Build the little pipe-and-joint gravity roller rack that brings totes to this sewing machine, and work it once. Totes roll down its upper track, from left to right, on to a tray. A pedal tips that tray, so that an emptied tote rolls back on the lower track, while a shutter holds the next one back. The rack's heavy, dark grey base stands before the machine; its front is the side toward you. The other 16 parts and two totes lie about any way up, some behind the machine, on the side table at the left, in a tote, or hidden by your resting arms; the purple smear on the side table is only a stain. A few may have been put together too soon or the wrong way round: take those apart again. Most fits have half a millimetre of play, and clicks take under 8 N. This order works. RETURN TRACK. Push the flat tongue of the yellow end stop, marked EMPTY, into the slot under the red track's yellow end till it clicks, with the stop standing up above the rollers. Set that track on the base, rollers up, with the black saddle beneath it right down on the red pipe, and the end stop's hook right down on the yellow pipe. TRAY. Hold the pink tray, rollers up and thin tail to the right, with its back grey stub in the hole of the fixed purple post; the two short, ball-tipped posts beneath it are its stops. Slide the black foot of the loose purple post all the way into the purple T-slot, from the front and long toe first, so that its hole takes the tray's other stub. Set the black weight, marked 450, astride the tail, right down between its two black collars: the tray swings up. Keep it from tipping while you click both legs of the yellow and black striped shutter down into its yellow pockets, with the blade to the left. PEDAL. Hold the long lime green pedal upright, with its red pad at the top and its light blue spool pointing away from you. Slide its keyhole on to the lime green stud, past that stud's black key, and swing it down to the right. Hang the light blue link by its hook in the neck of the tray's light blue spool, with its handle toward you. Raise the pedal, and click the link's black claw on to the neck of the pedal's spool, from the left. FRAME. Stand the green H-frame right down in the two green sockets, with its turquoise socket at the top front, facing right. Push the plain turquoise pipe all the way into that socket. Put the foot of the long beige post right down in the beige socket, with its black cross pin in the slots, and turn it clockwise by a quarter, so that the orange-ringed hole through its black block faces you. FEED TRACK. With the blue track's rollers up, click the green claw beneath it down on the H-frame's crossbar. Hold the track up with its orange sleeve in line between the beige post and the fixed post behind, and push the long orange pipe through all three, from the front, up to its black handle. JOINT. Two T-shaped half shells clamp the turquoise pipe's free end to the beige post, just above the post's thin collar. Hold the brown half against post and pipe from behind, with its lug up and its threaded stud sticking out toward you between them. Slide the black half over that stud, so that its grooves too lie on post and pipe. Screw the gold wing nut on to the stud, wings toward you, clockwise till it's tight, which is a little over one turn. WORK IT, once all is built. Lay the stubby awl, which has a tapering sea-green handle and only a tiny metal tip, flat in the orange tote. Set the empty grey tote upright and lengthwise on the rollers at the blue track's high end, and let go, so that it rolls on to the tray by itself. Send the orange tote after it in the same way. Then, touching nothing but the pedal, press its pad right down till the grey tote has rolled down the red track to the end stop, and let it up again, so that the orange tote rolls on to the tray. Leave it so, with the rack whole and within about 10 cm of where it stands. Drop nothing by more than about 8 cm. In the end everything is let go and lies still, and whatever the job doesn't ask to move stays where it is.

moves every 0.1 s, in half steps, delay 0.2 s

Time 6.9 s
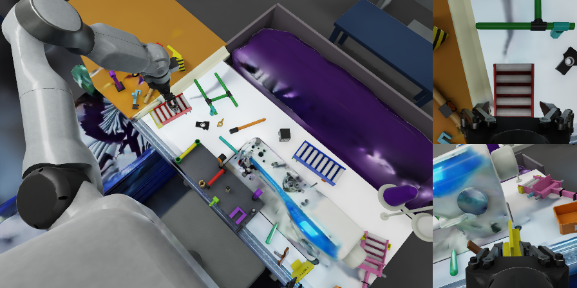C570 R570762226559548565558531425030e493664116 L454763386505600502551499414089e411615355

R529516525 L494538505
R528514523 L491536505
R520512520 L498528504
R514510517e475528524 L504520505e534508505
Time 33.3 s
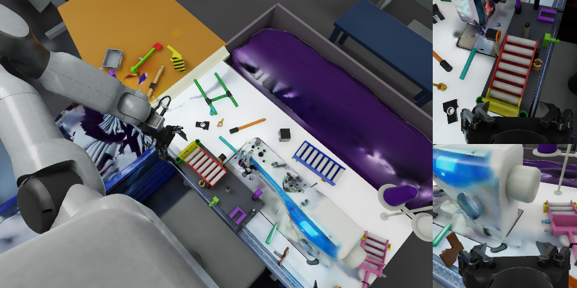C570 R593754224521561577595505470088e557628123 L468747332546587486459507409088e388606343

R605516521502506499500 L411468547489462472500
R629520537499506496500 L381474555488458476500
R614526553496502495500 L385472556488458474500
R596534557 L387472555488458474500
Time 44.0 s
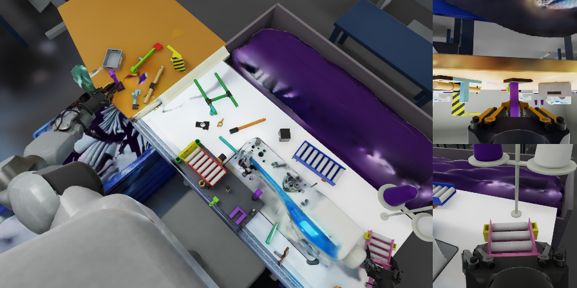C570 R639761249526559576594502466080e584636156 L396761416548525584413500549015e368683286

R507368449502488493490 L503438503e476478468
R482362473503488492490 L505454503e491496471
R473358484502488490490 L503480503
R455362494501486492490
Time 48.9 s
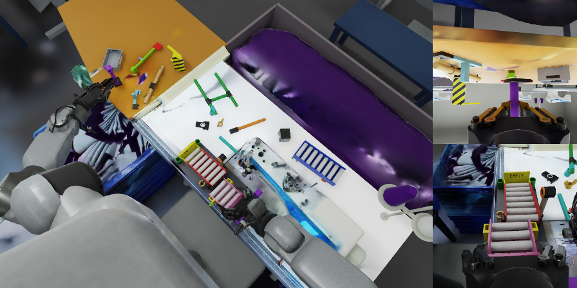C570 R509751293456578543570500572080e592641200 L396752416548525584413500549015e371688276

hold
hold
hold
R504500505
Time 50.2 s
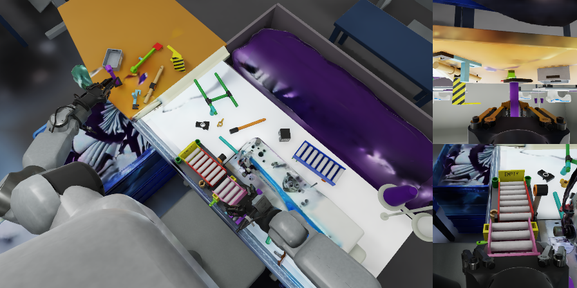C570 R512752296455579543569500572080e592640202 L396752416548525584413500549015e371688276

R509498511
R510498512
R506496510
R502496506
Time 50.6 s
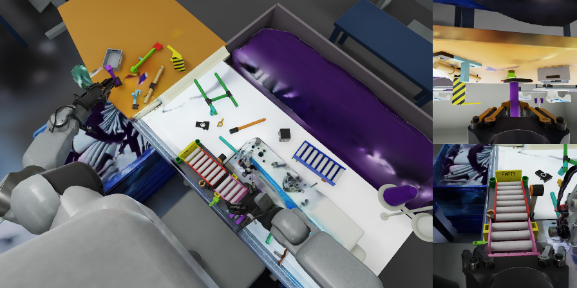C570 R514752297455579543569500572080e592640202 L396752416548525584413500549015e371688276

R503498503
R503498503
R500498503
R500498503
R501498502
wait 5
L533460480504512523490
L564420461509524545490
L580394440518534545490
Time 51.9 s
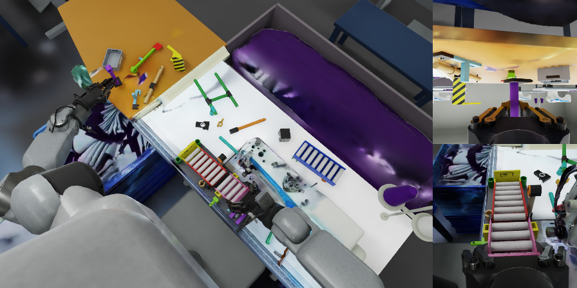C570 R514752297455579543569500572080e592640202 L397751415547528583414494551015e368684274

L580398424519536541490e425386467
L572418409517534538490e427372476
L579426401513536534490
L579436398506534529490
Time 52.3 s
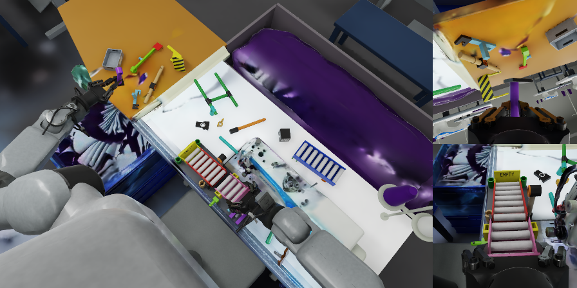C570 R514752297455579543569500572080e592640202 L412732400555535576435462566015e355665266

L576438401501530528490e458358507
L582448399495530528490e464340531
L592460389488532526490
L588470388484526521490
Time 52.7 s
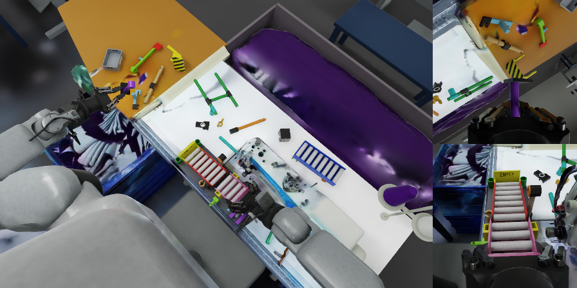C570 R514752297455579543569500572080e592640202 L427721380562547563461449577015e347640265

L585474387482524518490e499382545
L583486384479524515490e506378569
L583500379476526515490
L576508380477524510490
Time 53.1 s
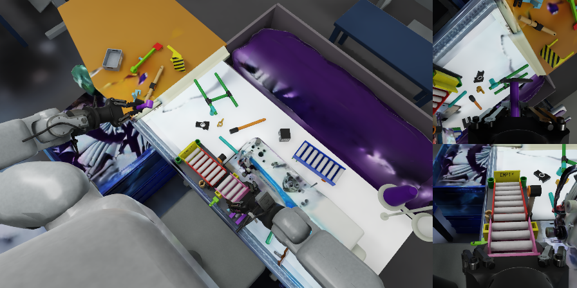C570 R514752297455579543569500572080e592640202 L443716358563564545482456588015e346619271

L577510381477524504490e517450575
L572520381474524501490e523454601
L566528377473526499490
L563536383475526495490
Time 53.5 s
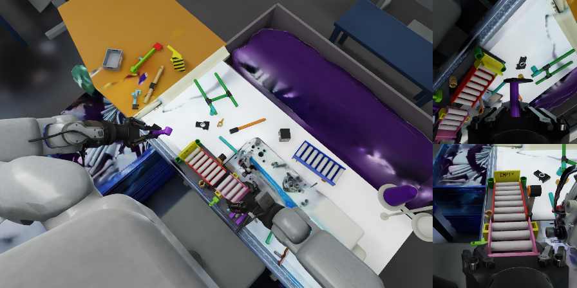C570 R514752297455579543569500572080e592640202 L461720331566573519502474596015e349609289

L563544383474528491490e536524622
L563550389473528487490e553538645
L559560394474528485490
L559568402476524481490
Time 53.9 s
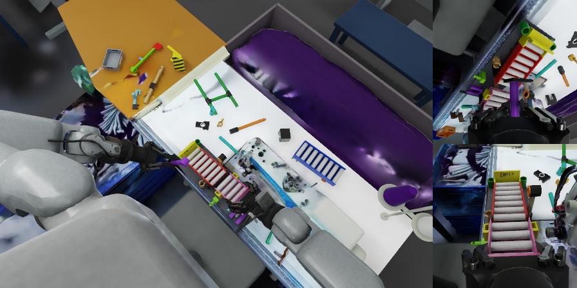C570 R514752297455579543569500572080e592640202 L474726310572569495518489598015e357614309

L558574405476522478490
L556582412478520477490
L559586418479516476490
L552584429485508479490
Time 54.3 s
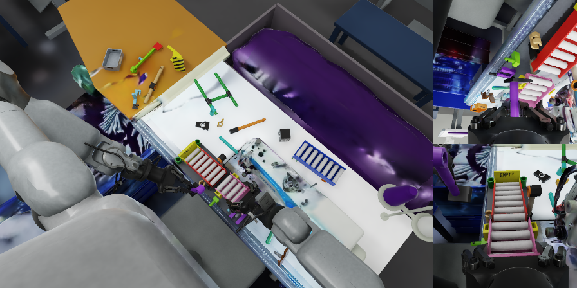C570 R514752297455579543569500572080e592640202 L491740288582548470534501594015e380636337

L547580438490502482490e588628511
L544570447494498484490e557616483
L543562458495492485490
L531546466497494490490
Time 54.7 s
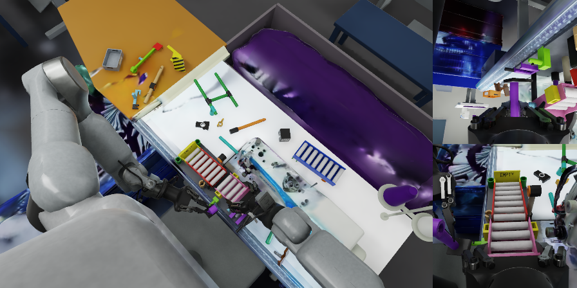C570 R514752297455579543569500572080e592640202 L500752276587535466535502594015e399657345

L522536473499494493490
L518528484500494494490
L516524481499494496490e505540475
L515522487500494497490e499536474
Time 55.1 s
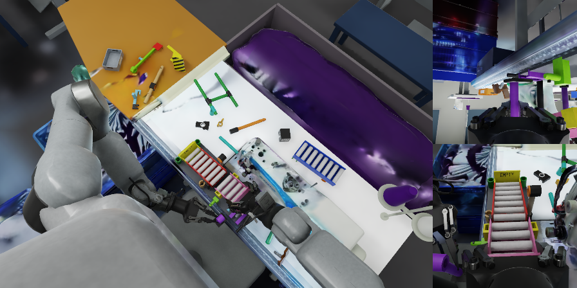C570 R514752297455579543569500572080e592640202 L506760270591529470531502595015e406671340

L515520484500494497490
L517520486500494494490
L516522481499494496490
L507516489
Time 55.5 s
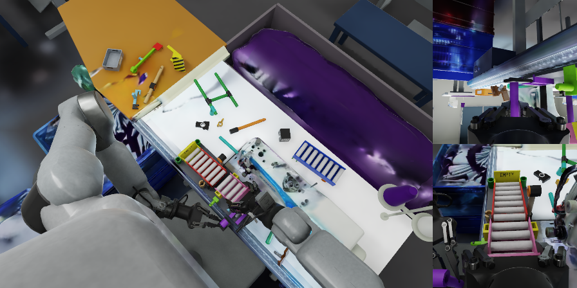C570 R514752297455579543569500572080e592640202 L510763268593526474527500596015e408678336

L502504496
hold
hold
L505496503
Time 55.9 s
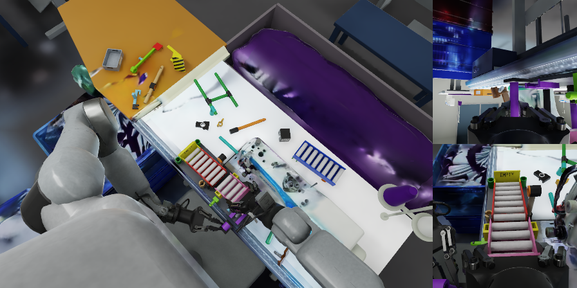C570 R514752297455579543569500572080e592640202 L511765266593525475526501597015e410681334

L510492505500500497490
L508492503
L501496502
L500500500
hold
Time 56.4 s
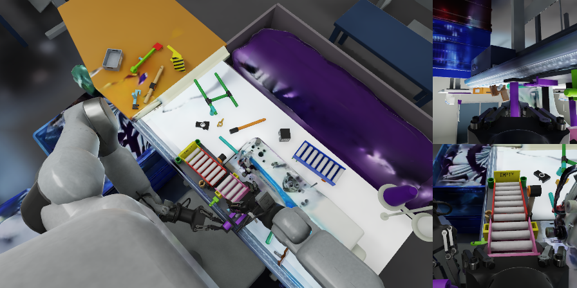C570 R514752297455579543569500572080e592640202 L512764267594524475526500597015e410681335

L504500505
L509498508
L508500509
L508500509500500497490
L508500512
L508500509
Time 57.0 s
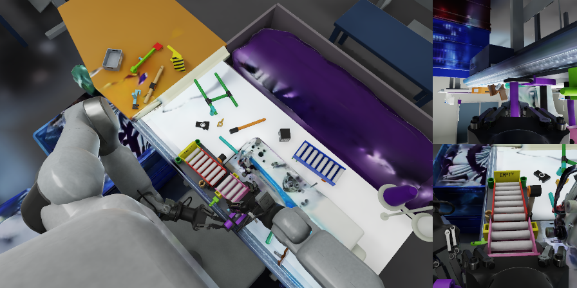C570 R514752297455579543569500572080e592640202 L513763269594523475526500597015e410681335

L509500511e493502495
L512500514e490502495
L509498513
L510498512
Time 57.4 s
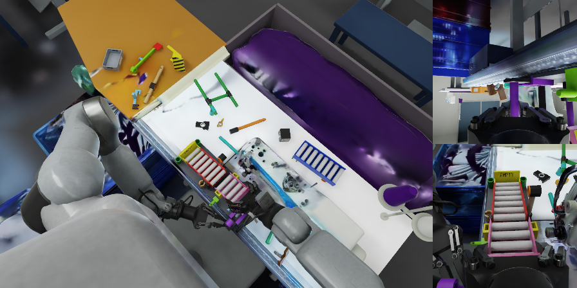C570 R514752298456579543570500572080e592640202 L514763270594523474526500596015e410681335

L513498515
L510498515
L510498515
L514498517e493502495
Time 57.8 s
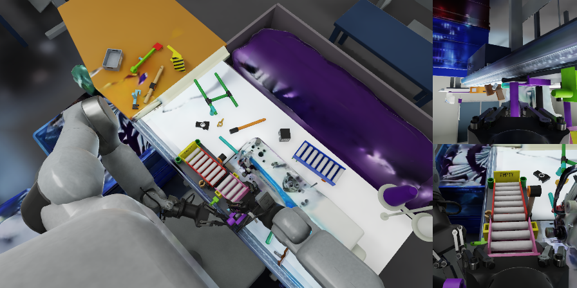C570 R514752298456579543570500572080e592640202 L516763271594523474527500596015e409680335

L513498515e489504493
L510498515
L510498515
L510498515
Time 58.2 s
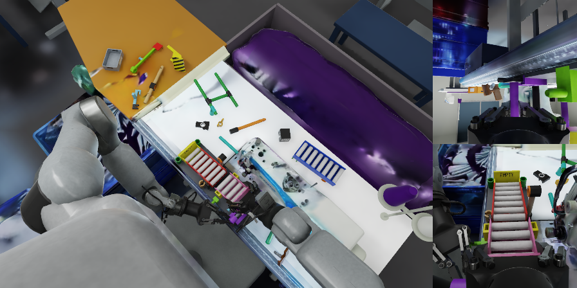C570 R514752298456579543570500572080e592640202 L517763272594523474526500596015e409680335

L511498516
L513498518
L513498518e492504494
L515498521e491504492
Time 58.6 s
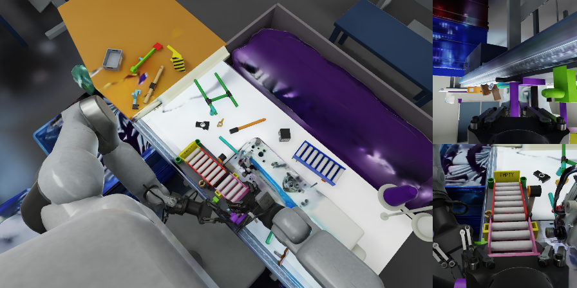C570 R514752298455579543569500572080e592640202 L518764273594524474527501596015e408680335

L519498526
L500500500500500500490
hold
hold
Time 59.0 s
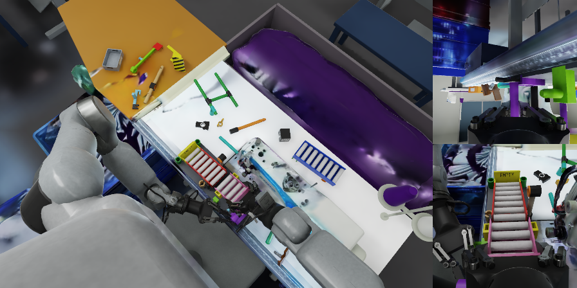C570 R514752297455579543569500572080e592640202 L518764273593523473528501596015e407681334

L503500503
L503500503
L500498503500502494490
L494498502501504489490
L498498504499504493490
L500500500500500500490
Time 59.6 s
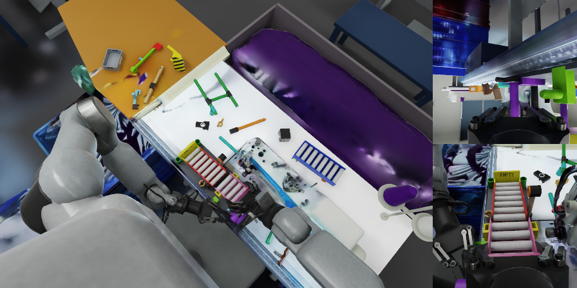C570 R514752298455578543570500572080e592640202 L518763273594520471529499596015e407681334

hold
hold
hold
hold
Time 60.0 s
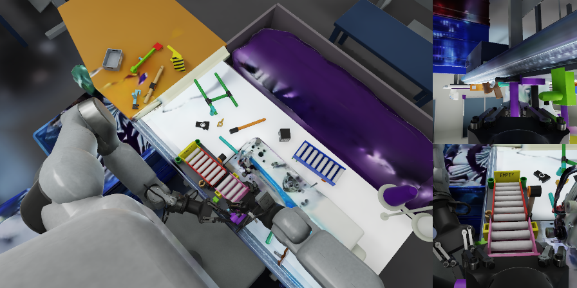C570 R514752298455578543569500572080e592640202 L518763273594520471529499596015e408681333

L496500498
L493500495
L493500495
L496500495
L496500495
L495500497
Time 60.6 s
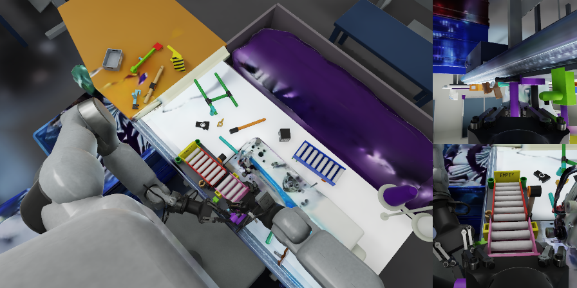C570 R514752298455578543569500572080e592640202 L518763273594520472529499596015e407681333

L495500497
L496500495
L496500495
L495500497
L499500498500504500490
L503498503
L505498509
L508498512
L512498514
L514498520e492504494
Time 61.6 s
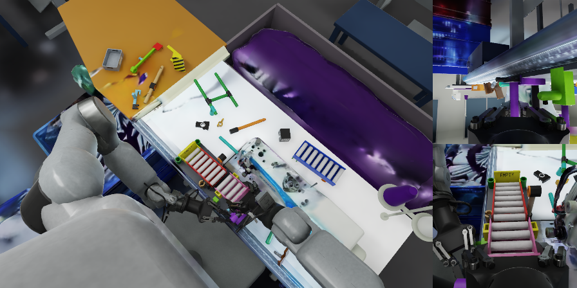C570 R514752297455578543569500572080e592640202 L518763273593521469531500595015e407681334

L500500500500500500490
hold
hold
hold
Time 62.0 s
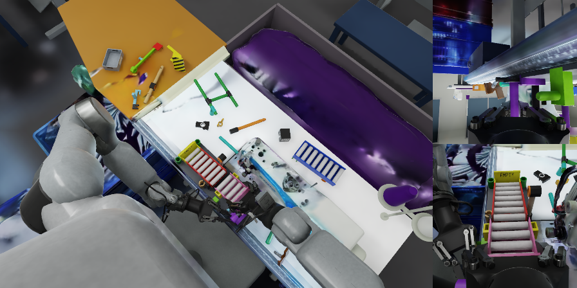C570 R514752297455578543569500572080e592640202 L518763273593521469532500595015e406681333

hold
L502498506500504497490
L503498510499508496490
L509498513500506497490
L514498520
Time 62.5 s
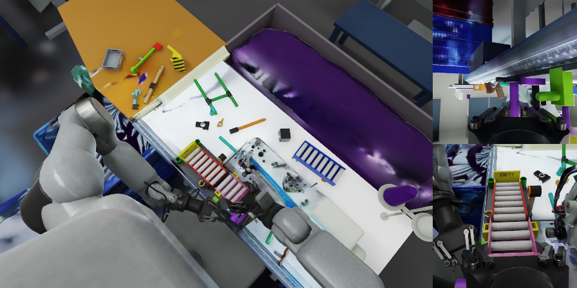C570 R514752297455578543569500572080e592640202 L518763273592519465535500594016e406681333

L513498518
L517498523
L521498524e495506494
L500500500500500500490
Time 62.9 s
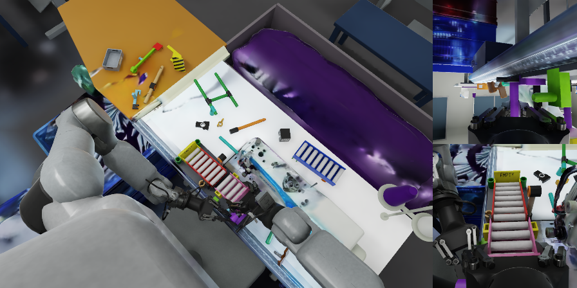C570 R514752297455578543569500572080e592640202 L518763273591519464537500593016e404681332

hold
hold
hold
hold
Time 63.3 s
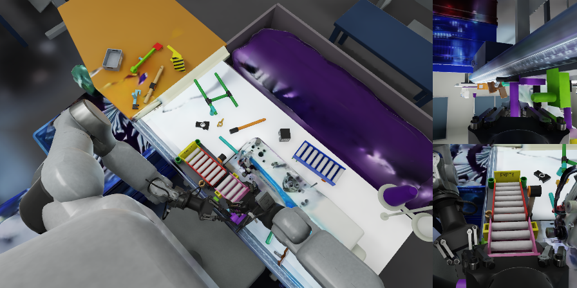C570 R514752297455578543569500572080e592640202 L518763273591519464537500593016e403682331

L501500502500502500516
L501500502500502500516
L501500502500500500513
L496504495
L496504495
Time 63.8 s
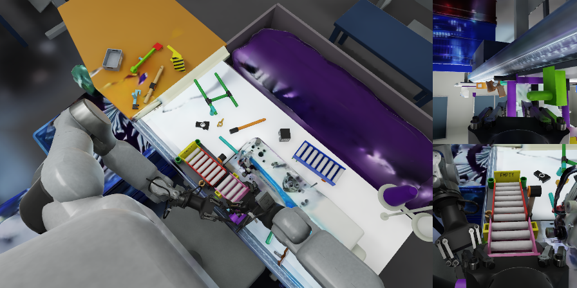C570 R514752297455578543569500572080e592640202 L519763274591519464537500593029e403682331

L496502495
L497502497
L492500499
L487500503
L471494509
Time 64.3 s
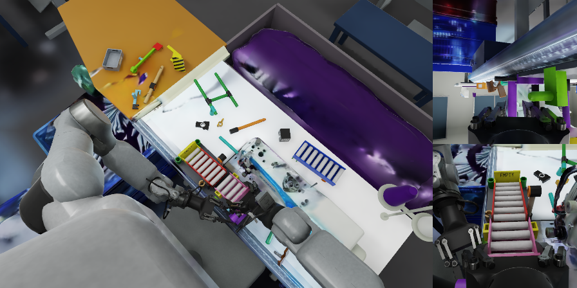C570 R514752297455578543569500572080e592640202 L518763274591519464537500593030e402681331

L458490512
L454488521
L457484524
L475488516
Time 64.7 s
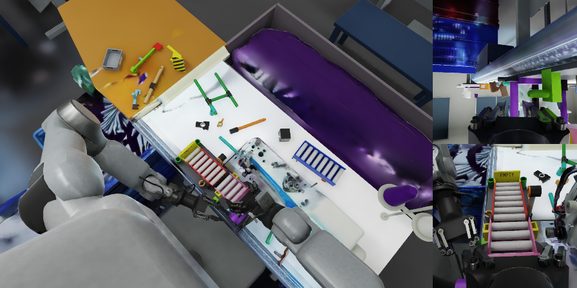C570 R514752297455578543569500572080e592640202 L509762276591520463538501592030e393679327

L495494510
L504494502
L504494499
L503496497
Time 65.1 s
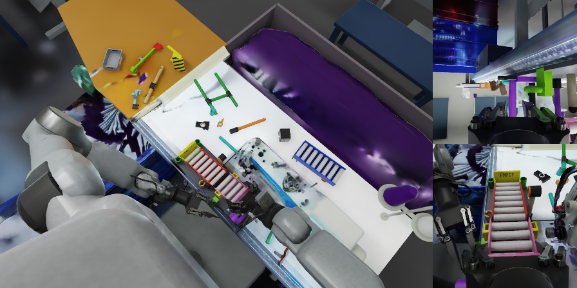C570 R514752297455578543569500572080e592640202 L507761278591520464537500593030e386678323

L504496499
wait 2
L478504459509500511470
L451510418520500520470
L463534416528506526482
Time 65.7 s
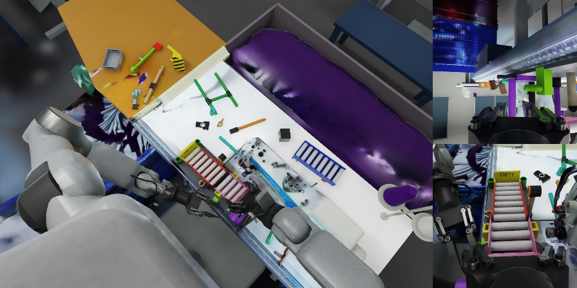C570 R514752297455578543569500572080e592640202 L506762276591524465536498593019e389678326

L478568437541512533500e614488584
L493556461548524519500e644486582
L510520475541536502500
L521510509531526500500
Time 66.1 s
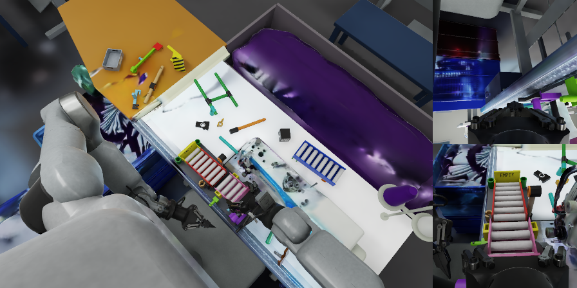C570 R514752297455578543569500572080e592640202 L503772263582547467547479586000e405674338

L524502516517512498500
L522500513510504499500e553488515
L522502513507502499500e560488515
L520500512507504499500
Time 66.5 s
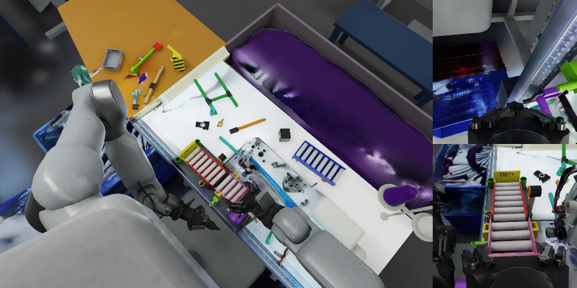C570 R514752297455578543569500572080e592640202 L508773265580551467553468578000e421671345

L519502513507502499500
L521502516507500499500e546490508
L523502517507502499500e557486509
L512502511504504499500
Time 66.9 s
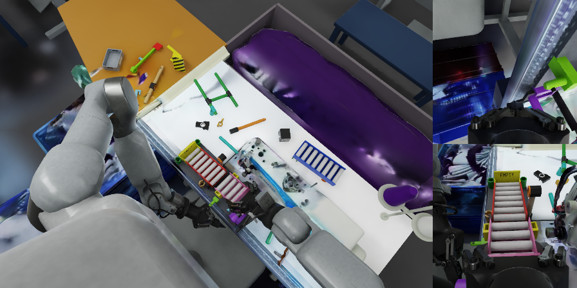C570 R514752297455578543569500572080e592640202 L512772267580551468553465577000e428669346

L501504507
L497504503
L497504503
L497504503
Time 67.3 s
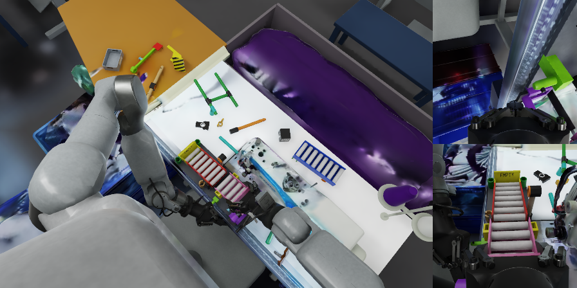C570 R514752297455578543569500572080e592640202 L514772268579551468555463575000e434668347

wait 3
L504500505
L508500509
L511500509e537490503
L512500511e548488504
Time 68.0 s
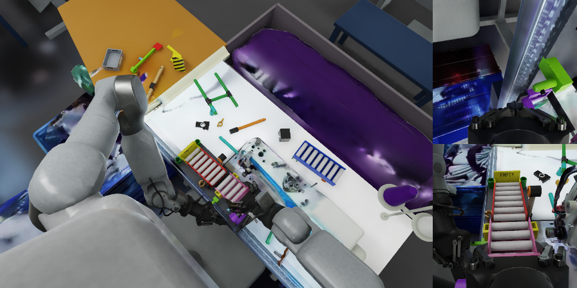C570 R514752297455578543569500572080e592640202 L514773269579552468555463575000e435668347

L511500509
L508502512
L509500513
L513500515e538488502
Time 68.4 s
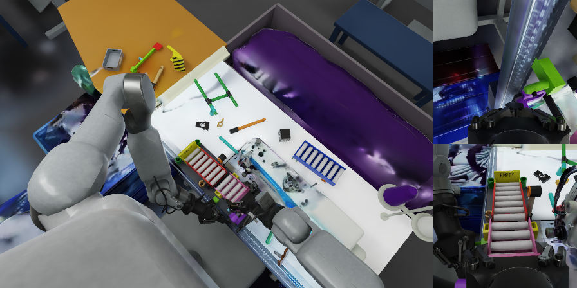C570 R514752297455578543569500572080e592640202 L516773270579551467555464575000e441666348

L516500518e545486501
L517500523
L514502520
L517502523
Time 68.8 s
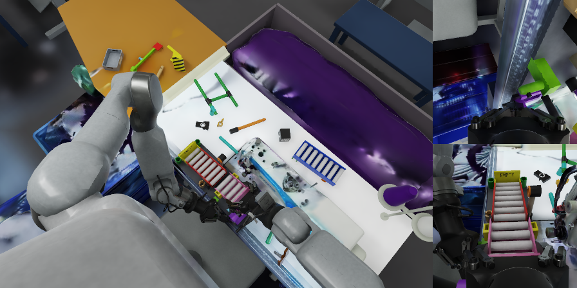C570 R514752297455579543569500572080e592640202 L517772271579552466556464575000e446664348

L515500521e521492500
L500500500500500500500
hold
hold
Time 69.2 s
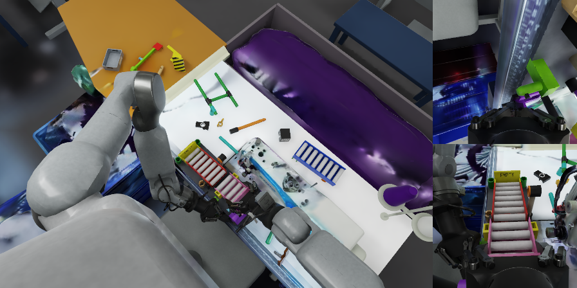C570 R514752297455579543569500572080e592640202 L518772271578552466556465575000e448664348

hold
R501500502498502501514
R501500502498502501510
R500500500500500500508
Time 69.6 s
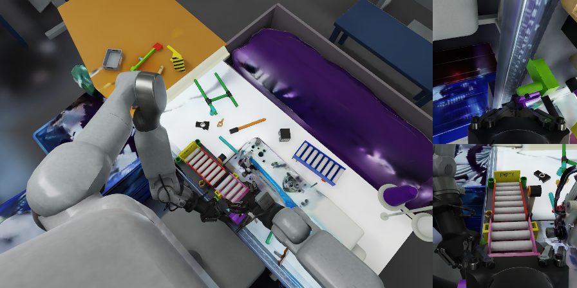C570 R514752298455578543570500572080e592640202 L518772271579552466556465575000e448664348

R497502497
R497502497
R496500495
R497500497
